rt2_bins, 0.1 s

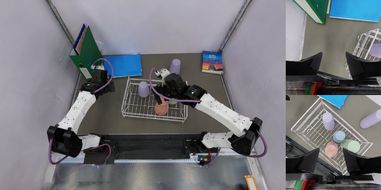R 248 -70 231, 60 43 -67, 57 -82 -1, 86. L 315 282 182, 65 21 -73, 25 -97 -6, 86. Camera -163 8 944, 49 4 -87, 0 -100 -4

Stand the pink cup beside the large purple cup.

0 128 128 126 128 128 128 0 128 128 128 128 128 128 0
